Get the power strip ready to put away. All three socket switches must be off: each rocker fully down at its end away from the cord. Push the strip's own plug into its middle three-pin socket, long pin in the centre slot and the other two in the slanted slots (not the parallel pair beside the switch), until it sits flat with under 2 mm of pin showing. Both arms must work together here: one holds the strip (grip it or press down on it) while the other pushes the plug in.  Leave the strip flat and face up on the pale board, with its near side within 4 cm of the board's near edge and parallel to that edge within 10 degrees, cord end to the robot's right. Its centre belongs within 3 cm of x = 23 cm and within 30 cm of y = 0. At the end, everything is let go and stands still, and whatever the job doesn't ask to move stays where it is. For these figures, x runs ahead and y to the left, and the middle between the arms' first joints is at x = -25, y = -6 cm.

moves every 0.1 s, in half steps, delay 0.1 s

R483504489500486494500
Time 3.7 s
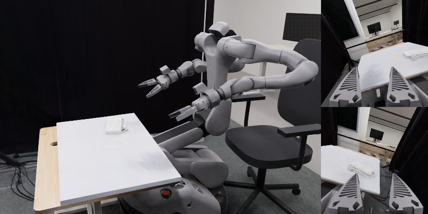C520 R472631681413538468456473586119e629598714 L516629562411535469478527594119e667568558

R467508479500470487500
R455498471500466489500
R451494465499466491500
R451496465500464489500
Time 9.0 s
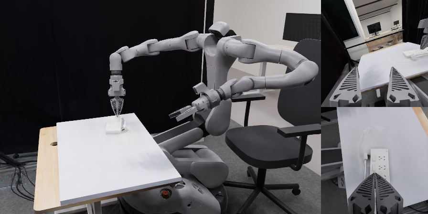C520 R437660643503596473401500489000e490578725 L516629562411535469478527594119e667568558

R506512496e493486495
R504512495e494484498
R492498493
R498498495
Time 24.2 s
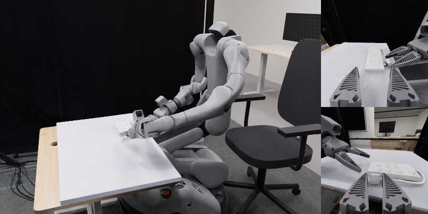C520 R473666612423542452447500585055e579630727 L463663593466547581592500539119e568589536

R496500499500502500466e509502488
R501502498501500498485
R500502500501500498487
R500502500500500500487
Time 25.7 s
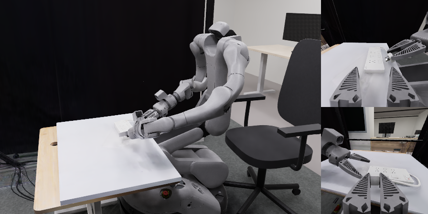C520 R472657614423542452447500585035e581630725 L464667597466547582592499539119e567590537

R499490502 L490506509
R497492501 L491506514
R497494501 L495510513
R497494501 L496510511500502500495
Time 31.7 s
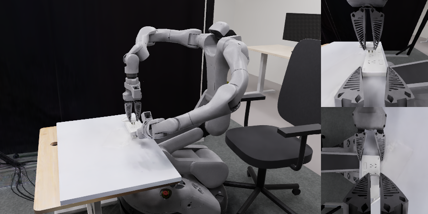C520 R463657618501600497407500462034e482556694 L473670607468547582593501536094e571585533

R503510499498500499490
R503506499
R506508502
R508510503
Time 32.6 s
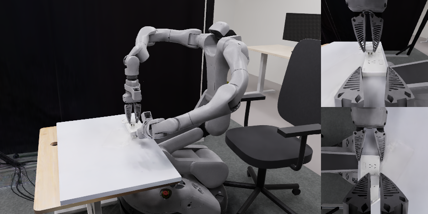C520 R463659618500600496408499462034e482556695 L473670607468547582593501536094e571585533

hold
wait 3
R502502501
R504504501
R504504501
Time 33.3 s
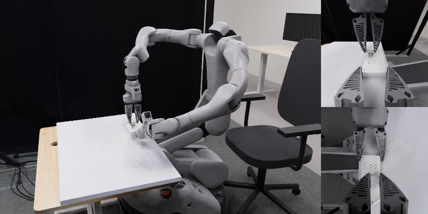C520 R463659618501600496407500462034e482556695 L473670607468547582593501536094e571585533

R500504500
hold
R499502497
R499504497e501488498
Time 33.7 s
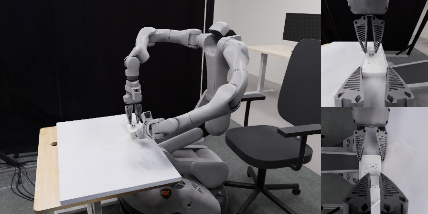C520 R463660618501600497407500462034e482556695 L473670607468547582593501536094e571585533

Re499486497
R499498497
R499500497
hold
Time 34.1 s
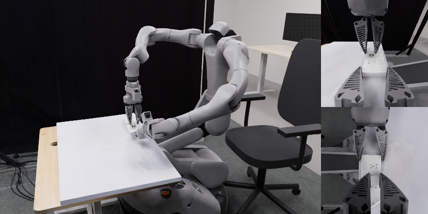C520 R463660618501600497407500463034e482555695 L473670607468547582593501536094e571585533

R499502497
R499504497
R501504498
R501506498
R501506498e499490496
R501508498e499490496
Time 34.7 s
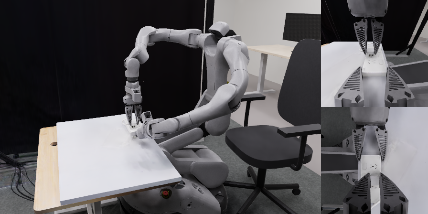C520 R464662618501600496407500463034e482555695 L473670607468547582593501536094e571585533

R499504497
R499506497
R499508497
R501508498
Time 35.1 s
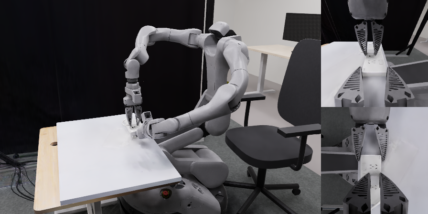C520 R463663618501600496407500463034e482555694 L473670607468547582593501536094e571585533

R501508498
R501508498
R501508498
R500500500
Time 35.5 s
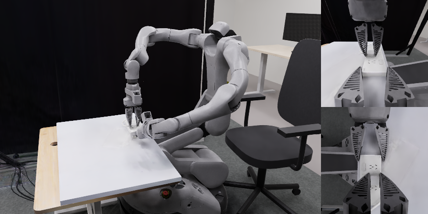C520 R463664618501600496407500463034e482556694 L473670607468547582593501536094e571585533

R500500500
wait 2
R500502500
hold
R500504500
R500506500
R500506500
R500506500
R500506500
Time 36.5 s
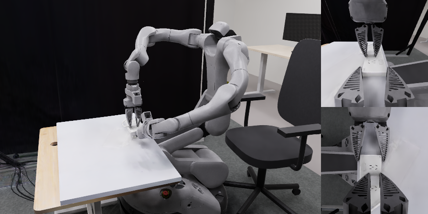C520 R463665618501600496407500463034e482556694 L473670607468547582593501536094e571585533

R500506500
R500506500
R500506500
R500500500
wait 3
R500502500
hold
R500502500500500500517
R500502500500500500517
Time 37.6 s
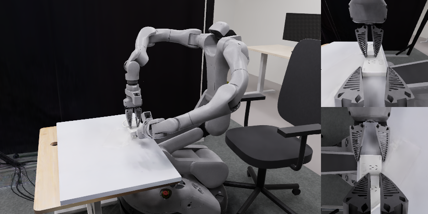C520 R463665618501600496407500463037e482556694 L473670607468547582593501536094e571585533

R500502500500500500513
hold
hold
hold
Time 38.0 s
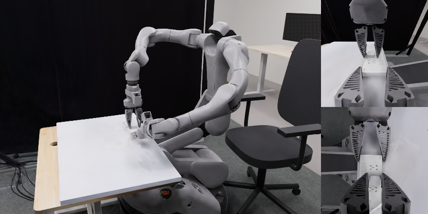C520 R464666618501600496407500463049e482555696 L473670607468547582593501536094e571585533

hold
R498460506500500500506
R496418511500500500506
R491426524489502496507
R493454531477504492505
R492472550471504487507
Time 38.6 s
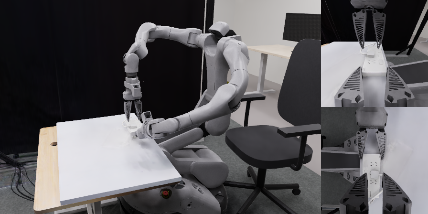C520 R463654622504599490407499462057e483551706 L473670607468547582593501536094e571585533

R491476560467504486505
R487480564471504487507
R489482553474504488506
R490484543479504492500
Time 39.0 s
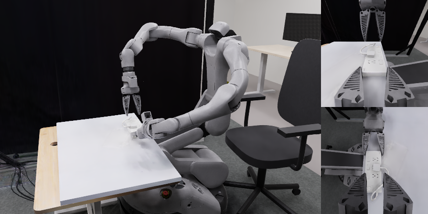C520 R461651632512594469407500464065e487553729 L473670607468547582593501536094e571585533

R497492526489502496500
R499494521491502495505e521520535
R499494521489500494505e521522535
R500498523489502494500
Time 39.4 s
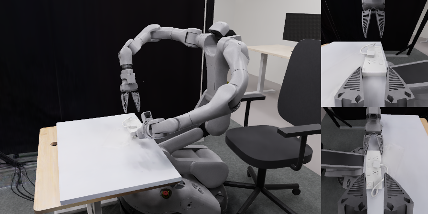C520 R460649637515591461407500464069e492556739 L473670607468547582593501536094e571585533

R499496519491502495500
R500496517495502496500
R499498515494500498500
R500498513
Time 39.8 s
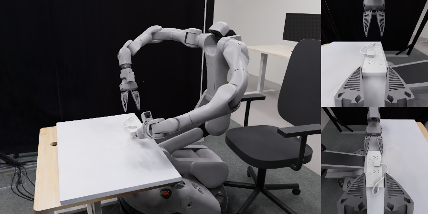C520 R459648640516588456406500465070e496558744 L473670607468547582593501536094e571585533

R502500513495502496500
R502498513495502496500
R502500511
R502500505
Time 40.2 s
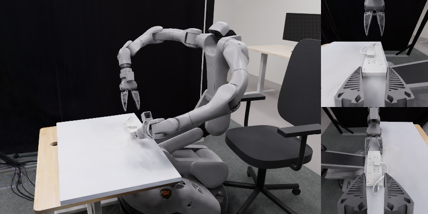C520 R459648642517587454406500466070e497559746 L473670607468547582593501536094e571585533

R503500503
R503500503
hold
hold
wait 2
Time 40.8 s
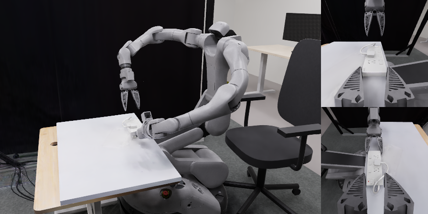C520 R459648642517587454406500466070e498559747 L473670607468547582593501536094e571585533

hold
L500500500500502500525
L500500500500502500525
L499500502500500500520
hold
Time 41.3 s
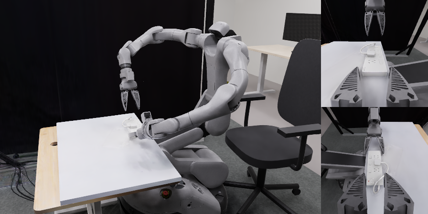C520 R459648642517587454406500466070e498559747 L473670607468547583593500536116e571586533

hold
hold
hold
L510482474
L519464449
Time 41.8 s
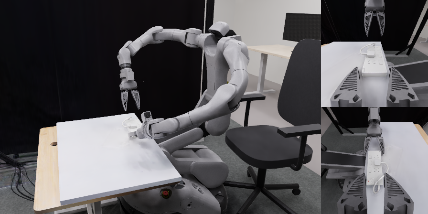C520 R459648642517587454406500466070e498559747 L474670606469547583594500535116e572584532

L517444442
L515436448
L513432452
L513432454
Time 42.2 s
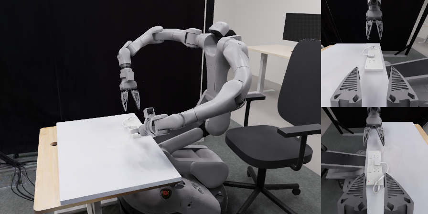C520 R459648642517587454406500466070e498559747 L478659595469547583594500535116e577578529

L508458471
L502484490
L500494500
L497494501
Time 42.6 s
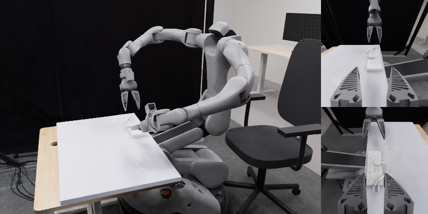C520 R459648642517587454406500466070e498559747 L479654592469547582594501535116e580575527

L498496499
L498496499
L498496499
hold
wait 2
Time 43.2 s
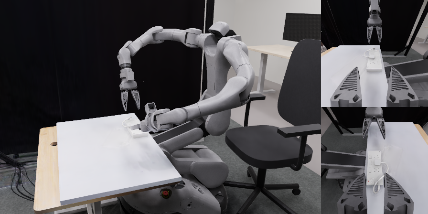C520 R459648642517587454406500466070e498559747 L479653592469547583594500535116e580575527

hold
hold
hold
hold
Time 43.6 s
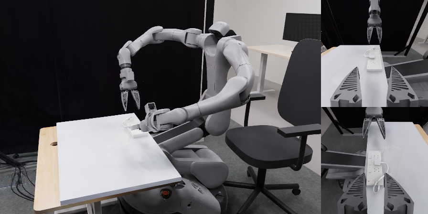C520 R459648642517587454406500466070e498559747 L479653592469547583594500535116e580575527

hold
hold
hold
hold
